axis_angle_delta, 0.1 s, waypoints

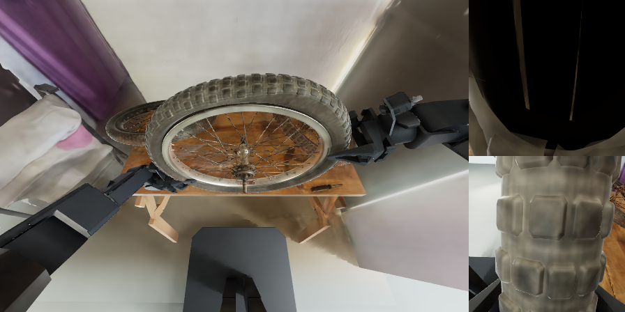R 414 -193 335, -1 91 -40, 100 2 3, 61. L 421 170 131, -1 -97 25, -100 1 -1, 35. Base. Camera 218 24 619, 50 0 -87, 0 -100 0

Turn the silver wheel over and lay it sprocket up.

right position: -0.4 -2.2 -6.8; rotation: 0.99 0.05 0.10 10.8; gripper: 6.1
left position: 0.1 0.2 0.1; rotation: 0.15 -0.93 0.34 0.5; gripper: 0.0
base: 0.0 0.0 -0.2
